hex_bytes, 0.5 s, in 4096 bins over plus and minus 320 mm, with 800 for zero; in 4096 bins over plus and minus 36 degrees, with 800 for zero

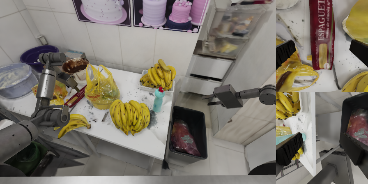R 446 676 523, -60 72 35, 71 68 -18, 65. L -476 703 661, 10 98 18, 87 0 -49, 96. Base. Camera 807, 0 75 66, 100 0 0

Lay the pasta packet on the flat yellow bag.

80080080080080080055581880189B80080080000D800800800
